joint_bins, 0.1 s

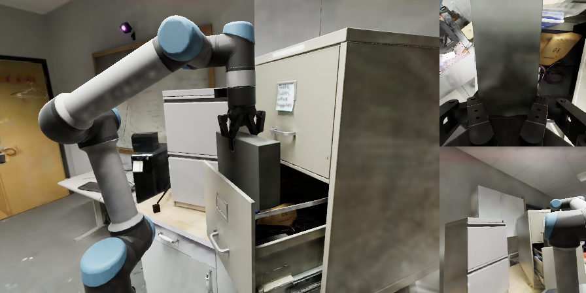R joints -247 -101 76 -66 -89 -124, 274 -300 512, 2 -2 -100, 84 -55 3, 52. Camera -263 -572 650, 82 53 -23, 54 -84 -4

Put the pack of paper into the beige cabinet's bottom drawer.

131 130 135 124 126 132 38
